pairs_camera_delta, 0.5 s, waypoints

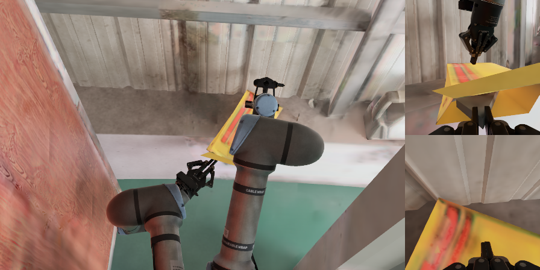R 225 -111 2099, 5 -4 100, 99 12 -5, 1. L 42 99 2059, 68 -67 29, 73 63 -26, 11. Camera 2564, 0 -39 -92

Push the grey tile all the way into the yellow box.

R: position x=+0 y=+0 z=+0 grip=-1 | L: position x=+8 y=-11 z=+4 rotation rx=+0.0 ry=+0.1 rz=+0.0 grip=-1
